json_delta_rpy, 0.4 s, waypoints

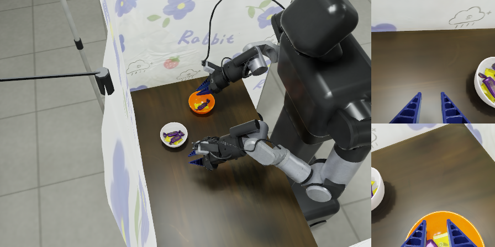R 295 -300 117, 81 -10 -57, -24 -95 -17, 25. L 416 15 140, 76 -24 -60, -17 -97 18, 24. Camera 574 544 1282, -13 -51 -85, -97 26 0

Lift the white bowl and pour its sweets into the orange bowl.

{"right": {"position": {"x": -41.0, "y": -15.9, "z": -16.4}, "rotation": {"roll": 1.7, "pitch": 0.9, "yaw": -5.0}, "grip": 0.23}, "left": {"position": {"x": -5.7, "y": -45.3, "z": -21.1}, "rotation": {"roll": -1.3, "pitch": 0.7, "yaw": -1.4}, "grip": 0.23}}
